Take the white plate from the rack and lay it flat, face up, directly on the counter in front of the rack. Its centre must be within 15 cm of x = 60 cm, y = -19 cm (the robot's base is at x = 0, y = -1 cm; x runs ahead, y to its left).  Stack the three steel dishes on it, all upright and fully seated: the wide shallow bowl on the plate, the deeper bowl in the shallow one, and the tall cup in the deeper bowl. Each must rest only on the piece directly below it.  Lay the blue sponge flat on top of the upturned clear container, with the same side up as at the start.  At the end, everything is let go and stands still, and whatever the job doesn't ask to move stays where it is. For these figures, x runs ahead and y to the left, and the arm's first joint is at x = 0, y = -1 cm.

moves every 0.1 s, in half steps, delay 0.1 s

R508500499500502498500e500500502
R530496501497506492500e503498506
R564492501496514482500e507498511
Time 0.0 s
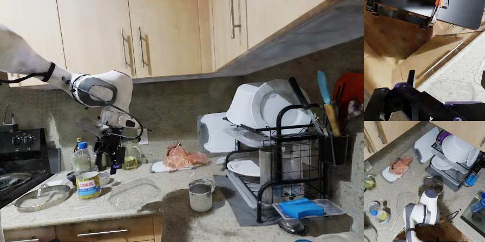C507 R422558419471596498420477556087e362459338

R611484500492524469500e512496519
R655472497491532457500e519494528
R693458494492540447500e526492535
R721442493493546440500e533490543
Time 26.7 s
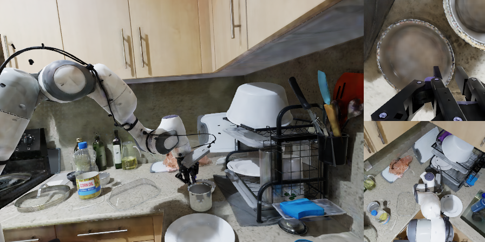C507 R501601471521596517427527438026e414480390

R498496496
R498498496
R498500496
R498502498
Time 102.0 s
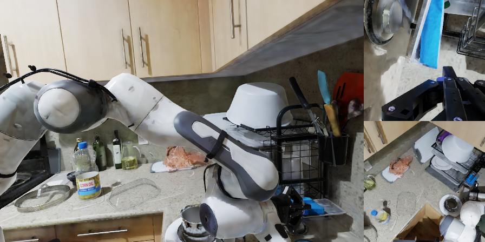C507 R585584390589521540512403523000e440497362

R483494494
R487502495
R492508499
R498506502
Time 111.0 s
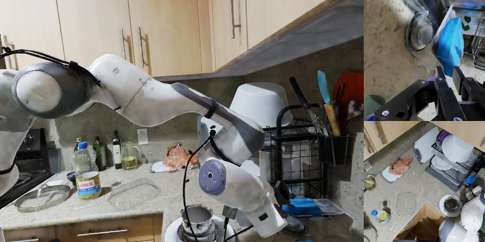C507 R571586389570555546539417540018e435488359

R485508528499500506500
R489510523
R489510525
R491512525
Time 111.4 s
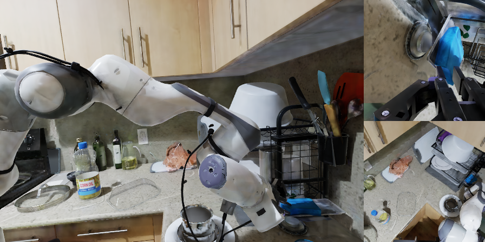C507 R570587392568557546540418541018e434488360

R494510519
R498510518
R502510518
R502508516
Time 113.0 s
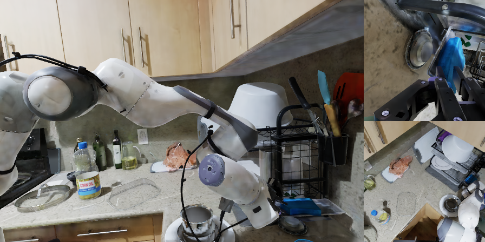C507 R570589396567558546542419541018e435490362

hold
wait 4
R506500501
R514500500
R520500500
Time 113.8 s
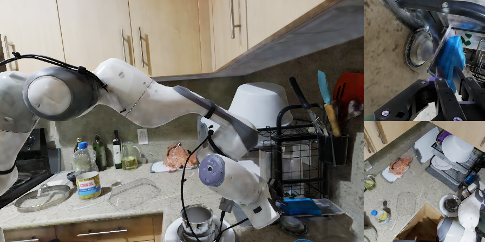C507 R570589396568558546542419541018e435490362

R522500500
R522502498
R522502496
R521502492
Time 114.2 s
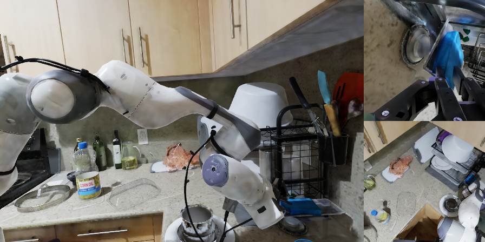C507 R573588395569557545541418541018e437491362

R519502492
R519504492
R519504492
R519504492
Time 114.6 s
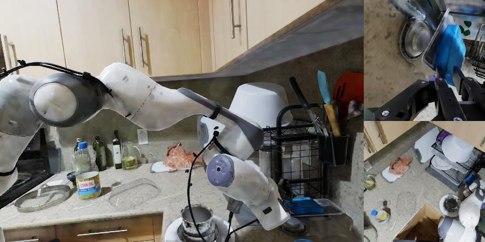C507 R576588393569557544541419541018e438493362

R519502492
R517502492
R517502494
R503502494502496504500
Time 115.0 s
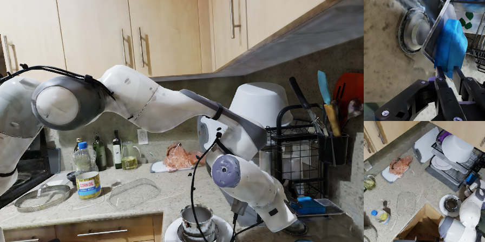C507 R579588391569557544541419541018e439495362

R491500493502496504500
R483496490504498498500
R477494489503500494500
R474490485502502486500
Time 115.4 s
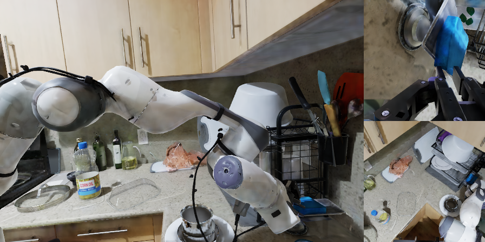C507 R579588390570557544541418540018e439495362

R474486485502502482500
R472482483502504480500
R472478485502504478500
R472474487502504478500
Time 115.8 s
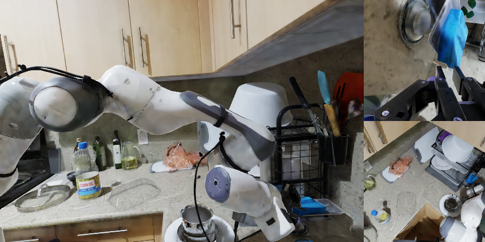C507 R579589387577550541536414538018e439495361

R472472485499504476500
R472472483500504478500
R472472483500504478500
R473476489498502484500
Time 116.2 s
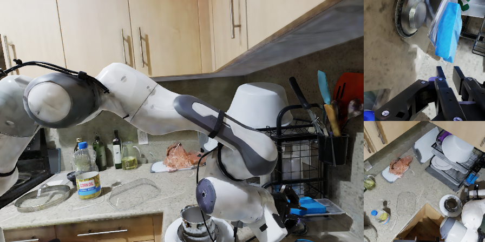C507 R579587386583540537527411536018e438493360

R473480493499500490500
R474482499
R476482501
R476484501
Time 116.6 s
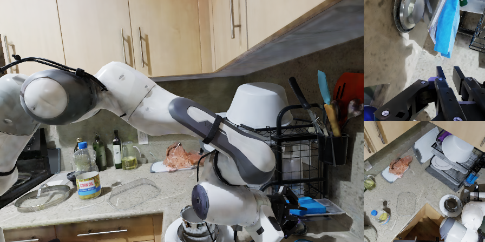C507 R578586384586537536524410535018e437492360

R478484498
R478490498
R482496498
R486502500
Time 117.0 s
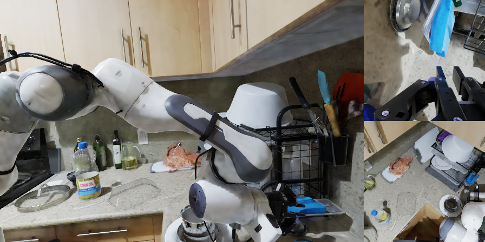C507 R577584384586536537522409536018e436490360

R492504499
R500504500
R504504500
R506502499
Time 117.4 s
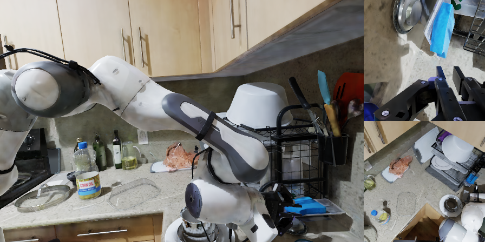C507 R575584384586536537522409536018e435489360

R506502499
R506502499
R506502499
R506502499
R506502499
R506502499
R506502499
R506502499
R506502499
R506502499
R504504500
R502504500
hold
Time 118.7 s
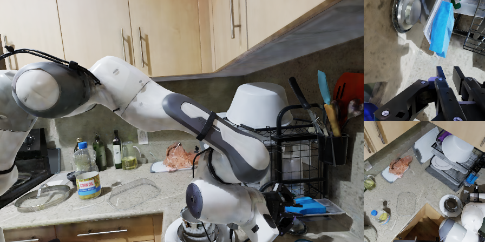C507 R575584384586536537522409536018e435489359

hold
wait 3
R499504508501502506500
R500508516501504510500
R501514524504506514500
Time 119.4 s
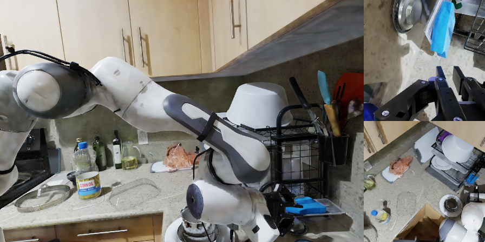C507 R575584385586536537523409536018e435489360

R501516530504508518500
R502520532506508517500
R502520532504508518500
R507518527503506512500
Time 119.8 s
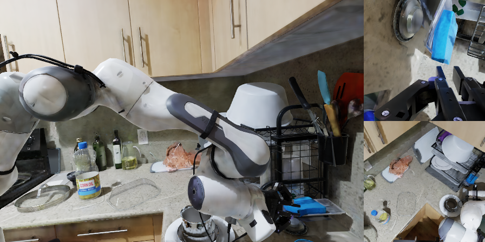C507 R575586388584541535529411534018e436491361

R513514523503504510500
R518510514503504506500
R523508507501504506500
R522506502
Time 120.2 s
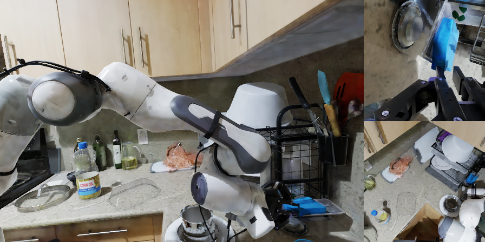C507 R577587391584542535531411533018e438493362

R522506498
R520506496
R519506494
R519506492
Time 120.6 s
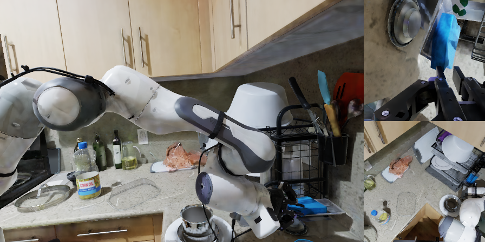C507 R580588390584543534532411533018e439496362

R519504490
R517504488
R515504488
R501502488
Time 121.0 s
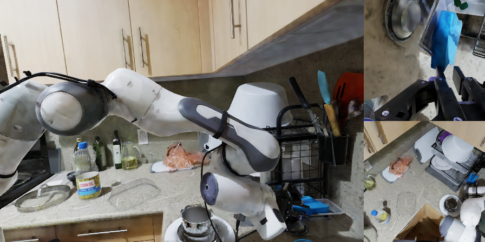C507 R583588389584543534532411533018e441497362

R487502489
R483502494
R475500497500498500534
R470498497498498498534
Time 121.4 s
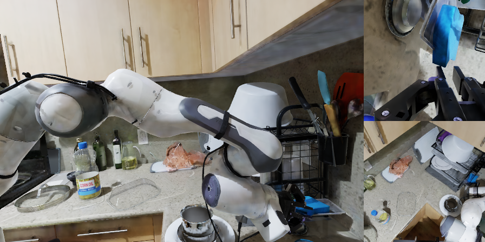C507 R583588387584543533532411532020e441498361

R465494496497496494531
R465490494497498494522
R463484492497498492513
R461482492495498491500
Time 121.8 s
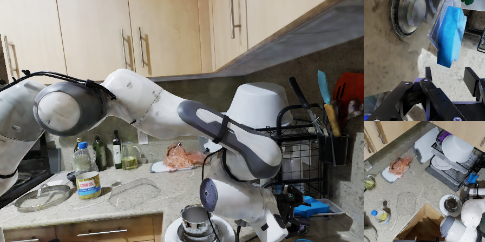C507 R582589386585541533530411533052e440497361

R461480494495496491500
R464484498495496492500
R468484500
R472486501
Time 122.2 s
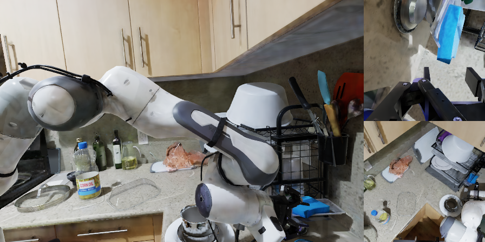C507 R580588385586538533526410535052e439495361

R474486503
R476488503
R476488503
R478492502
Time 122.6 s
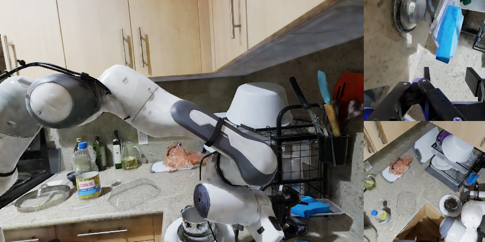C507 R580587385586537534525410535052e438494361

R482496502
R488500501
R496502500
R500504500
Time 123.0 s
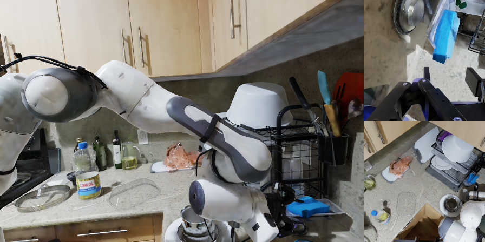C507 R577586386586538534525410536052e437491361

R504504500
R504502500
R506502499
R506502499
R506502499
R506502499
R506502499
R506502499
R506502499
R506502499
R506502499
R506502499
R504502500
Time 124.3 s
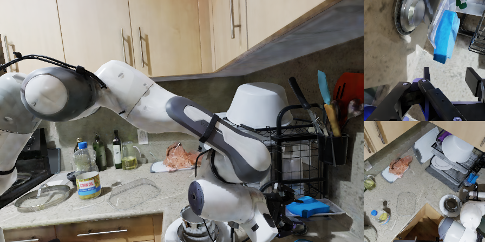C507 R577586385586538534525410536052e436491361

R504504500
hold
hold
hold
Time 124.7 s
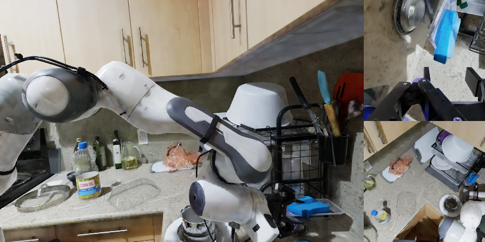C507 R577586386586537534525410536052e437492361

hold
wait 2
R507506509500504498500
R518512518501510494500
R529518527501512492500
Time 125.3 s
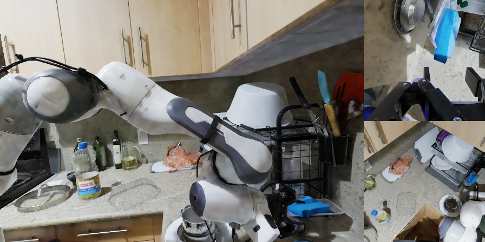C507 R578587385587537533525410535052e437492362

R534522530499510492500
R531518525497506492500
R532512517497504494500
R529506511
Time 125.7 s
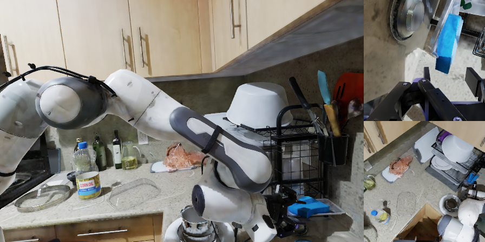C507 R581589389589534529524409534052e440496365

R529502507
R523502505
R521502506
R519504506e507520525
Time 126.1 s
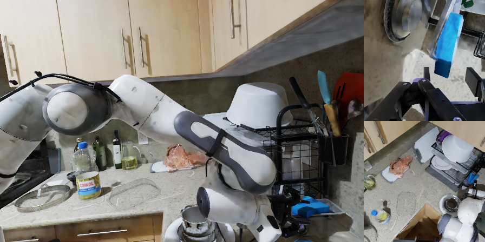C507 R585590390590532529522408534052e441500366

R519506508e507522527
R515506510
R509506511
R507504507
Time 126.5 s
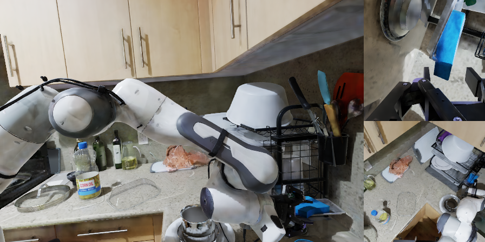C507 R587590391590532529521409535052e442502367

R502502502
hold
hold
hold
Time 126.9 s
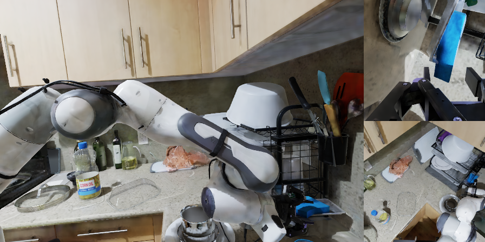C507 R588590391590532528522409535052e443503368

R500502504
hold
hold
hold
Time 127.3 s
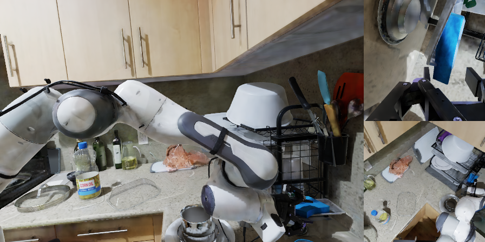C507 R588590391590533528523409534052e442503369

hold
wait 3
R500498498
R500498496
R500498496500500500460
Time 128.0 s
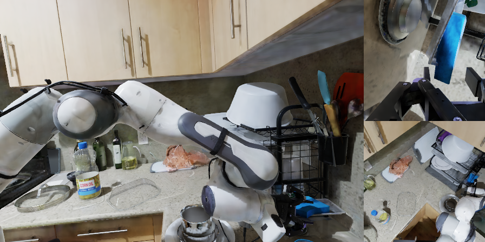C507 R588591391590533528523409534052e442503369

R500498496500500500460
R500498498500500500460
R500498498500500500461
R500498498500500500470
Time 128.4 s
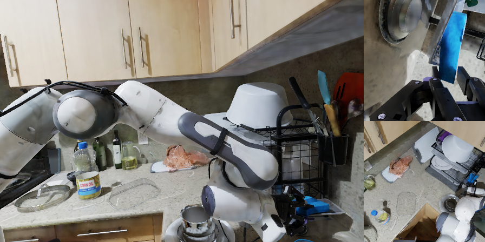C507 R588591391590533528523409534025e443503369

R500498498500500500480
R496502498500500500485
R492508499500498502487
R492510499500498502487
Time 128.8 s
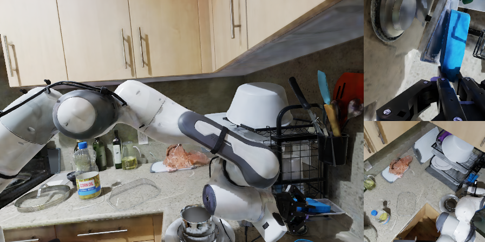C507 R589589391591532528522408534014e443503369

R492510499498498502487
R492510499
R492510499
R492510499
R492510499
R492502499502498498490
R492496499505500493490
R492488499509500491490
R492480499513500488490
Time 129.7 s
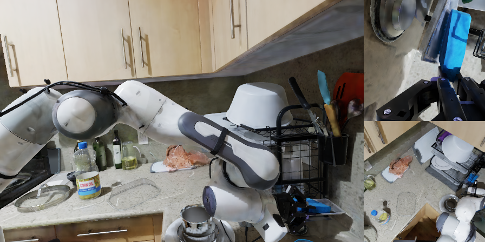C507 R589589391591531528521408532013e443503369

R492470501517502486490
R490464501518502484490
R490460501518504484490
R490454499516504484490
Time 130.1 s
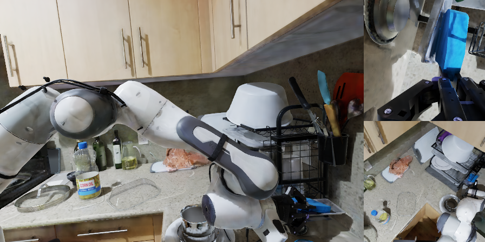C507 R589588391592524530516405526011e442502368

R492456501513502487490
R494456501509502489490
R494460501507502491491
R496464500505502493491
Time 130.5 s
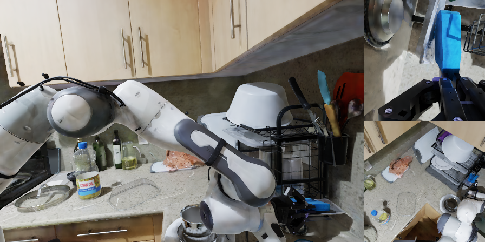C507 R588587391593520531513403522009e442501367

R496464500505502493491
R498464500505502493491
R498468500503502494491
R498478500
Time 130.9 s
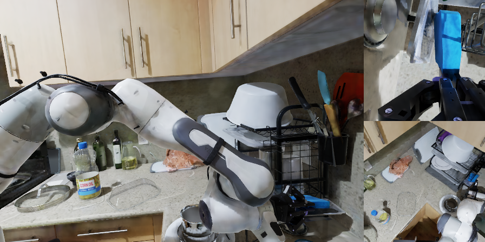C507 R588585391594517531512403520009e441500366

R498490500
hold
R500504500
R502504500
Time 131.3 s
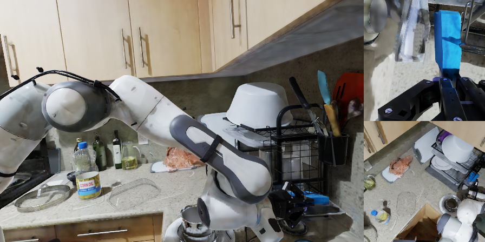C507 R588582391594516530510402519009e440498366

R502504500
hold
hold
hold
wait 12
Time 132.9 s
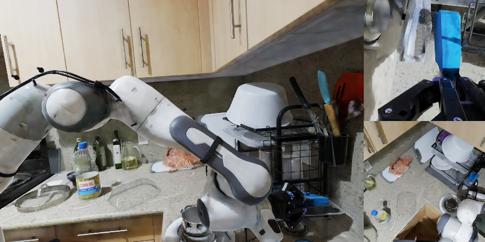C507 R587583391594516530510402520009e440498366

R504498500
R482498486
R461498472502498500492
R435496457
R412492448502496502492
R417484459500494502492
R407474464498490504492
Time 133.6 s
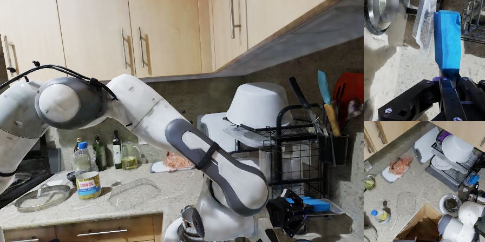C507 R583584385595514529509402518009e439496364

R399470465496488504492e439418463
R391468464497488506492e435416461
R383460465499488508492
R378454472497486508492
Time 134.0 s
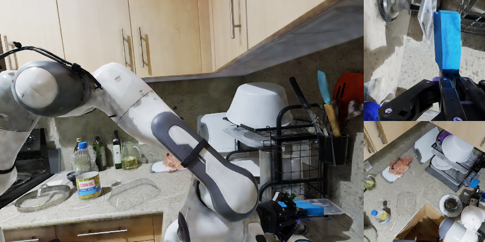C507 R574582378594516531510403520009e434488360

R377450480497486510492
R364436489497484512492
R350424493496482517492
R340416492496482519492
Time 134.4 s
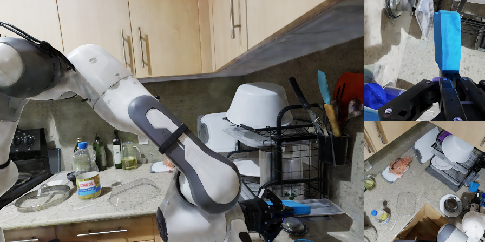C507 R561577374591520535512404524009e425478356

R370434493498486516492
R366434491496488519492
R360438490496486521492
R348432489495486523492
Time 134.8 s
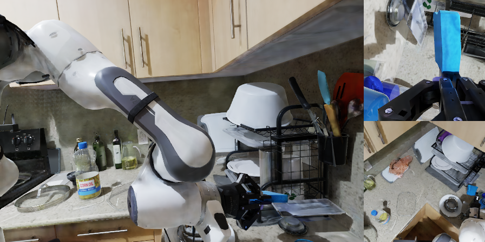C507 R547567373588526540515405528009e410467354

R376444490498490516492
R409460492499494512492
R437484495501496508492
R457502497501498508492
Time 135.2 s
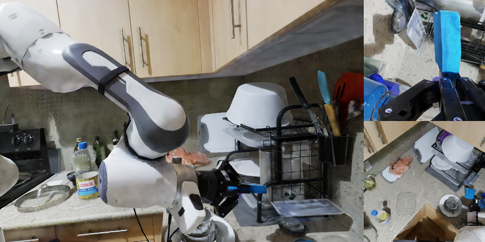C507 R534558372584532543519407532009e396461353

R468508498501498508492
R473506497501498508492
R479500496503498506492
R485494496
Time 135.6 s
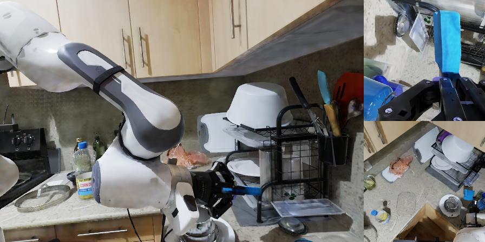C507 R531560372583534544520407532009e394461353

R492494497
R496496500
hold
hold
